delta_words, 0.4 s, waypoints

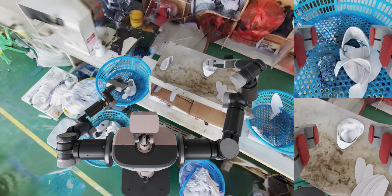R 455 831 709, 0 74 67, 100 0 0, 106. L -200 1279 875, 24 66 71, 92 9 -39, 106. Camera 1028, 0 88 47, 100 0 0

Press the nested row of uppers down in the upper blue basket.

R down 1 tipaway 0 close 1 L down 1 away 6 tipaway 1 ccw 1 close 1
